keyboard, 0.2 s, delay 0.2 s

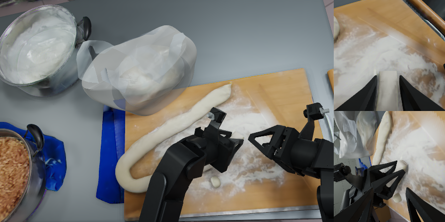R 31 646 180, -74 52 43, 48 85 -20, 49. L -26 709 212, 62 66 43, 72 -25 -65, 34. Camera 747, -25 89 38, 96 27 0

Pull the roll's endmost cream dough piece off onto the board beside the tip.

R> d2 f1 L> a1 f3 s4 i4 e1 j6 z9
